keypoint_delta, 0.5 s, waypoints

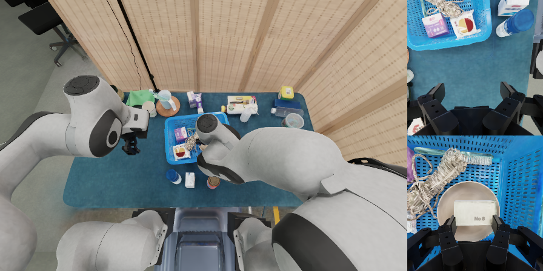R 40 774 284, 8 98 16, 97 -11 20, 53. L -255 589 222, -1 100 -1, 1 -1 -100, 85. Camera 871, 1 92 38, 100 -1 0

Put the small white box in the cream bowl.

R499542501537496507459505490 L500500500500500501500500501
